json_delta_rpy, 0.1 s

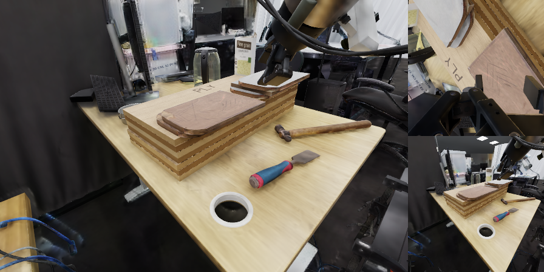R 446 134 256, 65 -31 -69, -48 53 -70, 54. Camera 164 513 357, 70 -51 -50, -61 -79 -4

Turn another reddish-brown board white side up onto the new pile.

{"arm": {"position": {"x": -2.4, "y": 1.9, "z": -8.5}, "rotation": {"roll": -2.3, "pitch": -2.5, "yaw": 2.5}, "grip": 0.61}}
